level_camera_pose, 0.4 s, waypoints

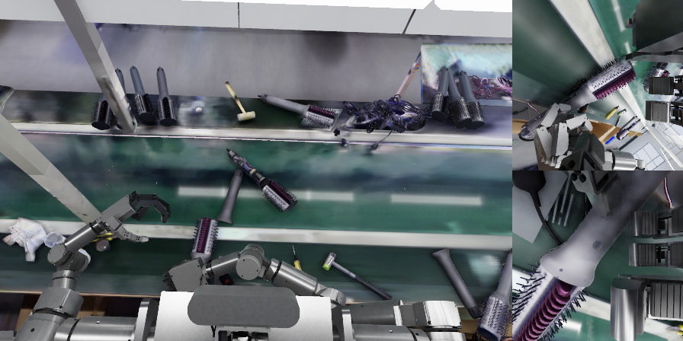R -195 1172 224, 8 95 31, 99 -3 -16, 21, tips -60 -75 129, -62 -100 124, -38 -118 124, -6 -90 65. L -312 1037 358, 65 53 -55, 57 14 81, 66, tips -58 75 134, -70 147 128, -49 175 130, -11 105 32. Camera 1227, 2 87 48, 100 -2 0
R451793306508595531599497484021t500500500i500500500m500500500r500500500 L422759340565553445557514581066t500500500i500500500m500500500r500500500

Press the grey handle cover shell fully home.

R451794306508595531599497484023t500499500i500501499m500501499 L422759340565553445557514581067i500499500m500499500
